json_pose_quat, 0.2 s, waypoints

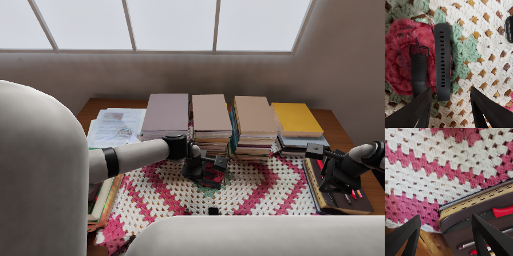R 342 -338 151, 9 15 -98, 87 -50 0, 57. L 412 31 55, -8 -23 -97, -96 28 1, 43. Base. Camera 61 61 672, 69 0 -72, 0 -100 0
{"right": {"position": [0.342, -0.338, 0.151], "rotation": [0.044, -0.861, -0.500, -0.075], "gripper": 0.057}, "left": {"position": [0.412, 0.031, 0.055], "rotation": [0.103, 0.597, -0.793, 0.069], "gripper": 0.043}, "base": [0.000, 0.000, 0.000]}

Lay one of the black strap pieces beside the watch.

{"right": {"position": [0.341, -0.338, 0.151], "gripper": 0.059}, "left": {"position": [0.415, 0.028, 0.047], "rotation": [0.099, 0.596, -0.794, 0.073]}}
